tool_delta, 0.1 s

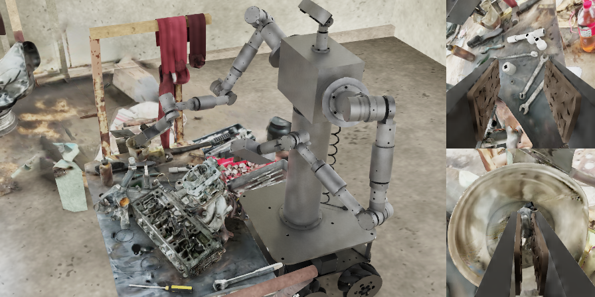R -356 1217 1831, -54 71 45, 63 -1 77, 6. L 33 1113 1567, -62 58 52, 77 58 27, 33. Camera 1317, 0 56 83, 100 0 0

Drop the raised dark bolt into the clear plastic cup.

R500500500500500500494 L502498499500500500499
